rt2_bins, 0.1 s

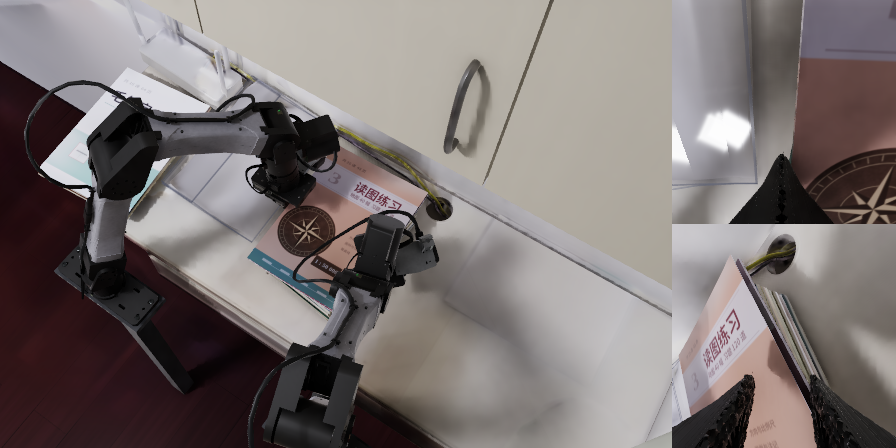R 334 -149 86, 66 21 -72, -44 -67 -60, 41. L 310 60 64, 1 0 -100, 5 -100 0, 0. Camera -168 -391 1266, 37 26 -89, 58 -82 0

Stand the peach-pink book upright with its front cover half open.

0 127 130 130 130 127 132 145 128 128 128 128 128 128 255
